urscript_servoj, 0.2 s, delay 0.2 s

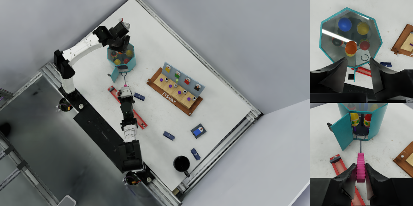R joints 55 96 39 41 0 0, 258 72 120, 54 80 -26, 83 -56 1, 17. L joints -9 107 107 -70 -8 -34, 396 250 198, 35 9 -93, 44 -90 8, 51. Camera 116 -321 1487, 15 16 -98, 72 -70 0
servoj([0.9605, 1.6744, 0.6739, 0.7208, 0.0019, -0.0060]) # right
rq_move(207) # right
servoj([-0.1538, 1.8738, 1.8636, -1.2202, -0.1322, -0.5991]) # left
rq_move(108) # left

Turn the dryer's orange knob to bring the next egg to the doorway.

rq_move(255) # right
servoj([-0.1381, 1.9165, 1.9150, -1.2979, -0.2023, -0.6643]) # left
rq_move(105) # left
